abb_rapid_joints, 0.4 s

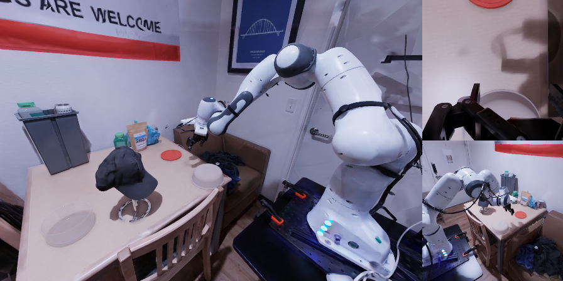R joints -19 47 25 -100 -46 157 -148, 725 72 161, 33 2 -94, 7 -100 1, 88. Camera 7 574 620, 68 -60 -42, -64 -77 6
MoveAbsJ [-19.0,46.6,25.0,-100.4,-46.2,156.9,-148.1], vmax, fine, tool0;
g_MoveTo 88.0;

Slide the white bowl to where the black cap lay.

MoveAbsJ [-21.0,47.4,27.3,-100.0,-45.1,155.1,-151.0], vmax, fine, tool0;
